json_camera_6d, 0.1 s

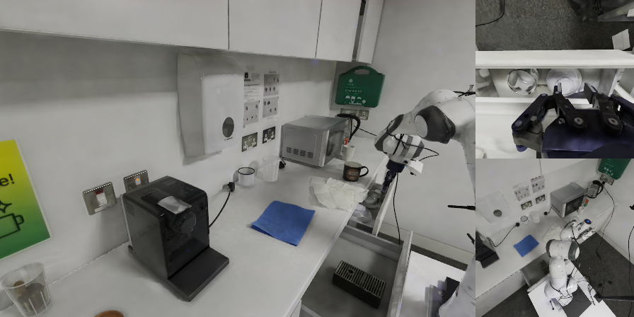R 774 155 1208, -11 89 45, -64 29 -71, 46. Camera 590, 0 -93 -36
{"arm": {"position": [0.774, 0.155, 1.208], "rotation": [0.763, 0.366, -0.533, -0.638, 0.287, -0.715], "gripper": 0.046}}

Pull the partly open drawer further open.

{"arm": {"position": [0.798, 0.147, 1.248], "rotation": [0.758, 0.399, -0.515, -0.636, 0.281, -0.718], "gripper": 0.046}}
